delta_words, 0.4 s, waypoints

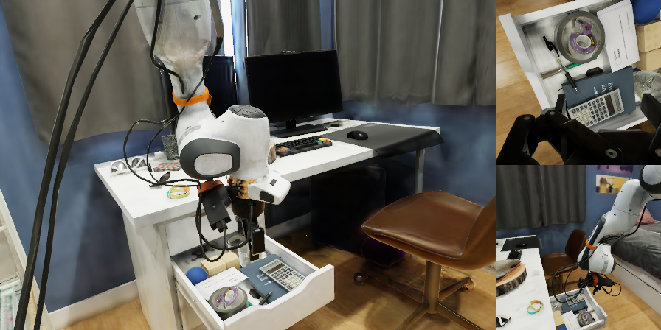R -35 400 689, -9 97 24, -30 -26 92, 88. Camera 342, -2 28 96, 100 8 0

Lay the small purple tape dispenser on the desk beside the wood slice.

R left 59 down 100 near 9 tipnear 3 cw 11 tipright 1
